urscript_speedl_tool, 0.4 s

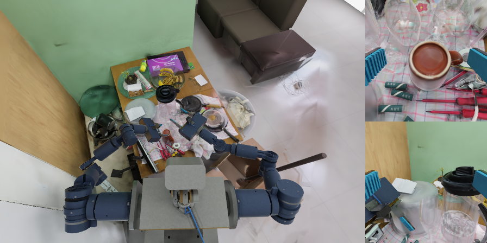R -16 966 592, -78 0 63, 63 2 78, 92. L -113 1151 582, 62 71 33, 47 0 -88, 82. Camera 1288, 1 87 49, 100 -2 0

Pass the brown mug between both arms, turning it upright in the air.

speedl(in_tool([-0.001, 0.000, 0.000, -0.02, -0.01, 0.01]), a=5) # right
rq_move(0) # right
speedl(in_tool([-0.003, 0.003, 0.013, -0.01, 0.00, 0.00]), a=5) # left
rq_move(27) # left
